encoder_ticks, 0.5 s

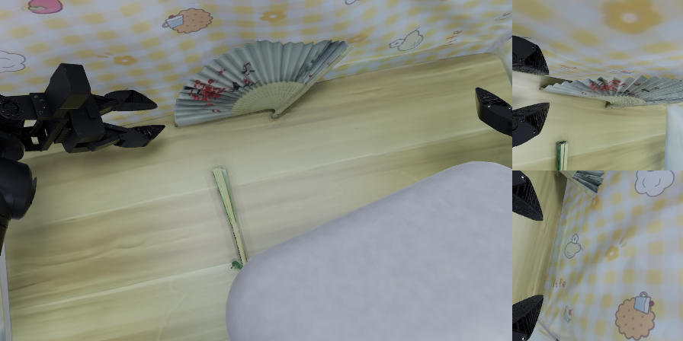R joints 18 -8 -27 -152 19 71 61, 375 -338 223, 77 22 -60, 27 -96 -1, 92. L joints -15 43 -21 -88 8 14 -65, 451 187 76, 16 -75 -64, -98 -21 1, 36. Camera 137 63 889, 23 -4 -97, -17 -99 0
2257,1961,1737,315,2262,2855,2737,92,1881,2541,1809,1042,2135,2202,1305,36

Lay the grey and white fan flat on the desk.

2257,1961,1737,315,2262,2855,2737,92,1859,2501,1779,1070,2111,2201,1321,36
